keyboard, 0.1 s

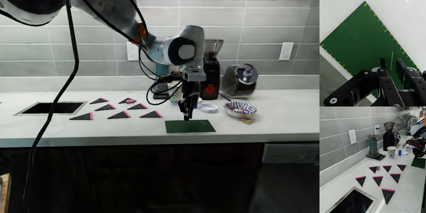R 121 315 660, 0 100 -1, 61 0 79, 22. Camera 351, 0 38 93, 100 0 0

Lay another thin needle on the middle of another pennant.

> f1 x1
